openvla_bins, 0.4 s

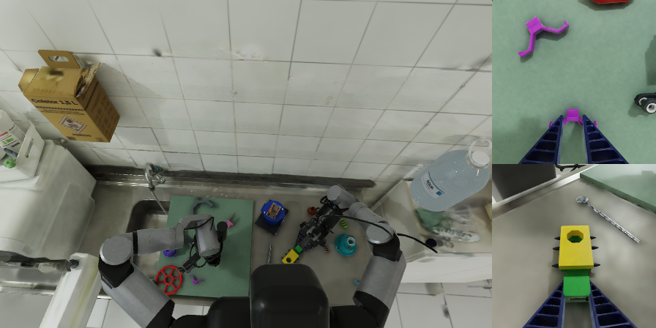R 219 359 1119, -61 78 15, -71 -62 35, 26. L -152 378 1086, -12 58 81, -66 -65 36, 24. Camera 1170, -1 -48 -88

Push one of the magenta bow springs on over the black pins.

128 128 128 128 128 128 0 127 130 132 128 128 128 58
